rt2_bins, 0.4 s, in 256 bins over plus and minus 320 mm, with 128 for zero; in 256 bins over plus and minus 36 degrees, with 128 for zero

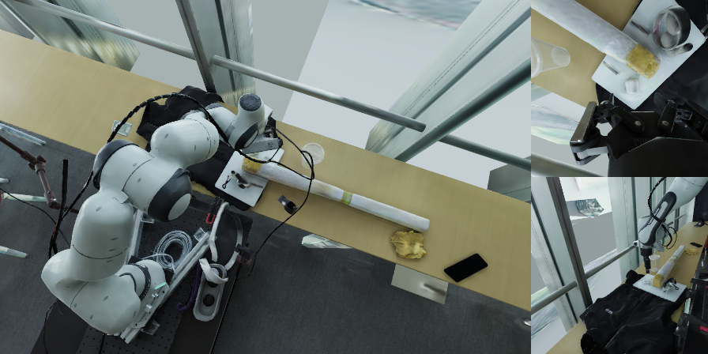R 645 -165 133, 0 -1 -100, -53 85 -1, 88. Camera 229 -366 1270, 25 9 -96, 36 -93 0

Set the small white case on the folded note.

0 128 129 128 128 128 129 0
